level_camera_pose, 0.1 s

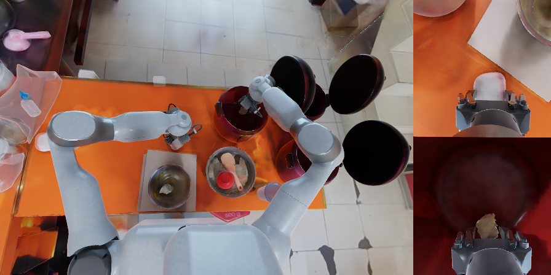R 359 1016 469, 11 98 14, -74 -1 67, 56. L -3 1046 287, 1 100 1, -85 1 -53, 66. Camera 1076, 14 95 28, 99 -15 0
R590754367511598514426499567056 L499761322501600501415501447066

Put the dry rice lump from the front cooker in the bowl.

R589754367511598514426499567051 L499761322500600501415501447060
